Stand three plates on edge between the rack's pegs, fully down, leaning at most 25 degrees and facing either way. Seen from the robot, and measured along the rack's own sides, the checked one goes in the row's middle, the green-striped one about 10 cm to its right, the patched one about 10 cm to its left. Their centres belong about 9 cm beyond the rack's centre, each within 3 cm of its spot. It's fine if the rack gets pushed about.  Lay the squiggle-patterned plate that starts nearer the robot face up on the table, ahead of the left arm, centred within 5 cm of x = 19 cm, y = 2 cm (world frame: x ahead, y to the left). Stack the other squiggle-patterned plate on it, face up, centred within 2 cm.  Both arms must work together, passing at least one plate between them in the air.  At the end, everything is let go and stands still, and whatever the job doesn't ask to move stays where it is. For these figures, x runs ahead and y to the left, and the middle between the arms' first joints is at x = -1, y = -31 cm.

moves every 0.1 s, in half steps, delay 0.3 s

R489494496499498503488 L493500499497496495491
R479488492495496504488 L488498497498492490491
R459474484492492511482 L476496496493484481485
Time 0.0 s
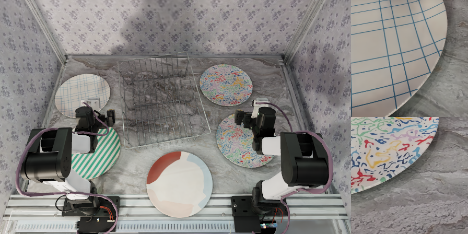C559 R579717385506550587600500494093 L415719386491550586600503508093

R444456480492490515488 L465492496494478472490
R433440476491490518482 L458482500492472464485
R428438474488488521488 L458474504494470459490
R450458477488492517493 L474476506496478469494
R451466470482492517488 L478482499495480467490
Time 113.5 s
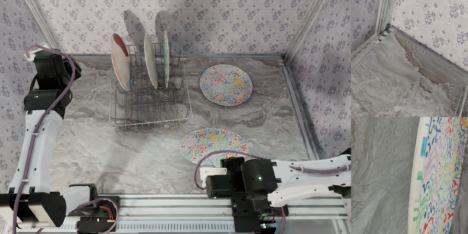C559 R537691317489580560490440579003 L405646383466543584583472548052

R347454457474474558498
R344448459475476560498
R364450465477480555498
R361444468478480557498
R357440474479480559498
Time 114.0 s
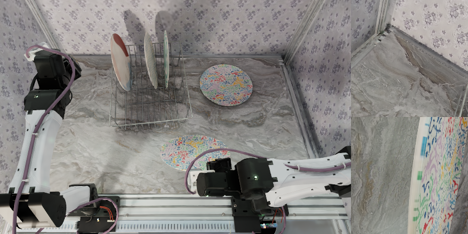C559 R523689312473582551487445582003 L405646383466543584583472548052

R345432476478480561498
R365434477481482558498
R385434477484484554498
R380428479484482556498
R362422483484480560498
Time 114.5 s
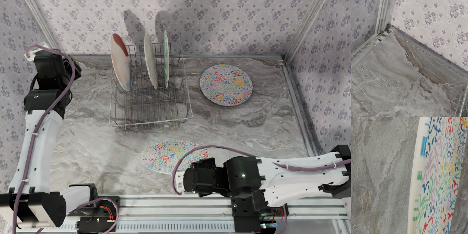C559 R510687310464582544486448585003 L405646383466543584583472548052

R369426484485482558498
R359418482485480562498
R381418481487482557498
R390418483487484557498
R378412485489480561498
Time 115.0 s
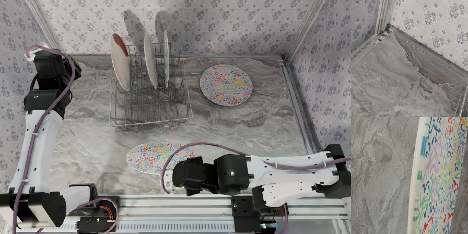C559 R499686310455580539486451586003 L405646383466543584583472548052

R360406489488476563498
R366408488489478561498
R387408485491480560498
R381400483490478562498
R391402485491480560498
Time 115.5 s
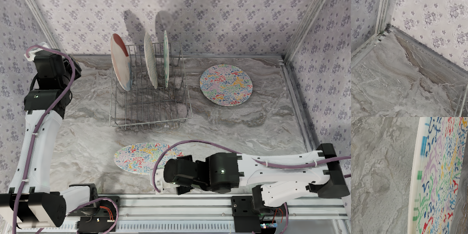C559 R489685310449579536486452586003 L405646383466543584583472548052

R391404485491480560498
R377398487492478563498
R386400487493478561498
R366392492493474565498
R384392488492476563498
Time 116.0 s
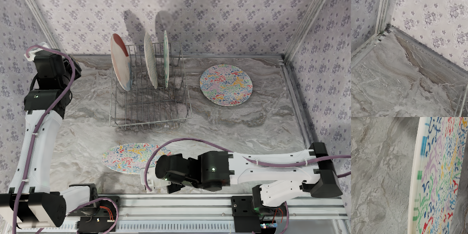C559 R482684310444576533485452586003 L405646383466543584583472548052

R397392487494478562498
R383384486496476566498
R390388488494478562498
R397390489495478560498
R410390487495480560498
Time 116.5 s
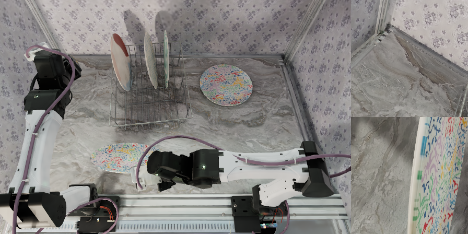C559 R475683311439574530484452586003 L405646383466543584583472548052

R389384490498474565498
R390384492498476565498
R396386491497478563498
R386378492498474567498
R394374490498474565498
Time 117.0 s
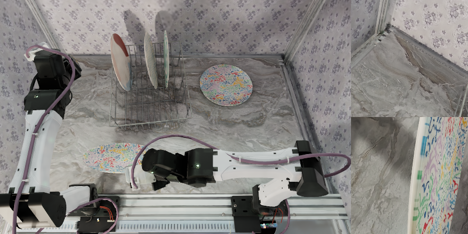C559 R469683311436572528483452586003 L405646383466543584583472548052

R400376490498476565498
R416378486498478561498
R396374489500474566498
R398376490499474564498
R403376491499476564498
